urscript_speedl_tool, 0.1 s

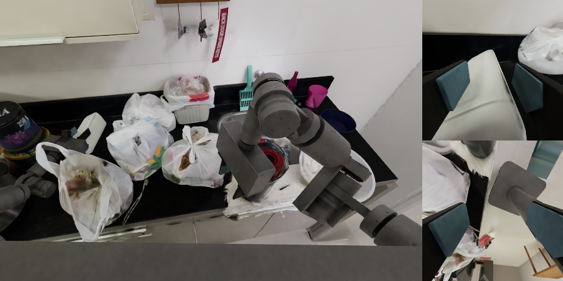R 61 473 255, -12 99 -6, 42 0 -91, 69. L -556 653 588, 16 19 97, 99 0 -16, 55. Base. Camera 954, 1 77 64, 100 -1 0

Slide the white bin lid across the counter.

speedl(in_tool([0.000, 0.000, 0.000, 0.00, 0.00, 0.00]), a=5) # right
rq_move(43) # right
speedl(in_tool([-0.006, -0.005, -0.003, 0.00, 0.00, 0.00]), a=5) # left
rq_move(89) # left
set_base([0.000, 0.000, 0.00])
